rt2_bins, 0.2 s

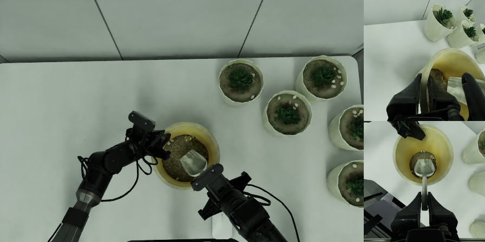R 300 -114 226, 27 18 -95, 59 -81 1, 11. L 448 7 138, 31 -61 -72, -56 -74 39, 11. Camera 327 -33 1146, 16 -1 -99, -8 -100 0

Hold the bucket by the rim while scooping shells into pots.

0 134 131 117 123 134 130 255 128 128 126 128 128 128 255
